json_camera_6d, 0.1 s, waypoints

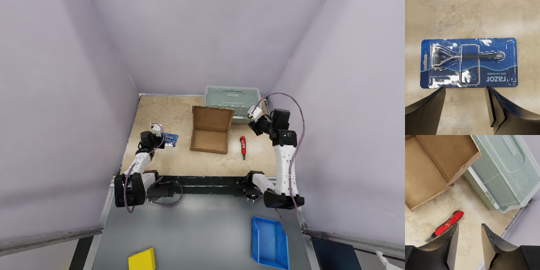R 279 -60 794, -41 -36 84, 64 -77 -1, 36. L -301 41 1006, 10 -38 92, 99 16 -4, 63. Camera 978, 2 -47 -88
{"right": {"position": [0.279, -0.060, 0.794], "rotation": [-0.649, -0.530, -0.546, 0.640, -0.769, -0.014], "gripper": 0.036}, "left": {"position": [-0.301, 0.041, 1.006], "rotation": [0.132, -0.912, -0.389, 0.986, 0.160, -0.041], "gripper": 0.063}}

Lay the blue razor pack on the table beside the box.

{"right": {"position": [0.278, -0.060, 0.793], "rotation": [-0.647, -0.532, -0.546, 0.639, -0.769, -0.008], "gripper": 0.036}, "left": {"position": [-0.302, 0.048, 0.965], "rotation": [0.126, -0.937, -0.327, 0.985, 0.157, -0.070], "gripper": 0.064}}
